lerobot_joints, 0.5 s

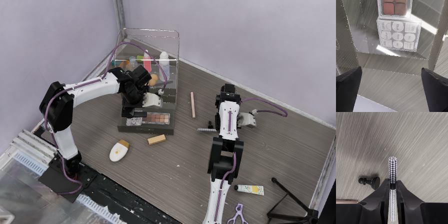R joints 20 135 121 -68 13 82, 458 -136 51, 20 -16 -97, -87 -48 -10, 9. L joints -19 96 77 -56 -1 46, 326 223 110, 23 -7 -97, -88 -44 -18, 80. Camera -231 -288 1215, 47 28 -84, 51 -86 0
{"right_j1.pos": 20.1, "right_j2.pos": 135.4, "right_j3.pos": 121.1, "right_j4.pos": -68.4, "right_j5.pos": 12.9, "right_j6.pos": 81.9, "right_grip.pos": 10, "left_j1.pos": -18.9, "left_j2.pos": 96.1, "left_j3.pos": 76.5, "left_j4.pos": -56.4, "left_j5.pos": -0.6, "left_j6.pos": 45.5, "left_grip.pos": 91}

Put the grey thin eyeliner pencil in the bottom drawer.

{"right_j1.pos": 20.3, "right_j2.pos": 133.8, "right_j3.pos": 120.8, "right_j4.pos": -68.2, "right_j5.pos": 13.0, "right_j6.pos": 82.2, "right_grip.pos": 0, "left_j1.pos": -18.9, "left_j2.pos": 96.1, "left_j3.pos": 76.5, "left_j4.pos": -56.4, "left_j5.pos": -0.6, "left_j6.pos": 45.5, "left_grip.pos": 90}
